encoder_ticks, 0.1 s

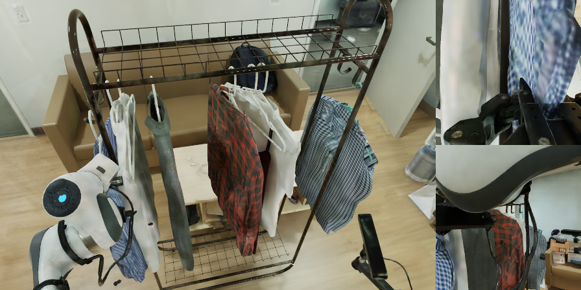R joints -90 -40 106 -91 26 145 20, 702 376 752, 70 1 -71, 0 100 1, 16. Camera 98 157 1426, 71 -16 -69, -22 -98 0
1019,1595,3253,1012,2342,3694,2274,16

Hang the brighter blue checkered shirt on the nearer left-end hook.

980,1578,3279,1035,2355,3702,2268,0
